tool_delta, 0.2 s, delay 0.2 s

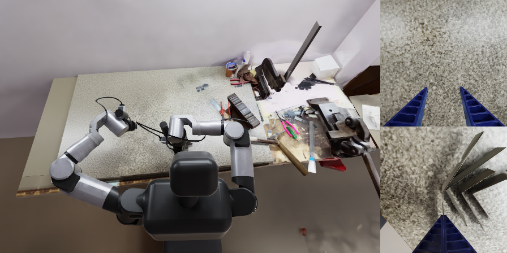R -52 1084 411, 0 100 -1, 26 1 97, 3. L -362 1017 525, -5 91 42, 99 0 12, 49. Camera 1120, -1 88 47, 100 1 0

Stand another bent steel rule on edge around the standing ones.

R500498514500500500497 L500500500500500500501
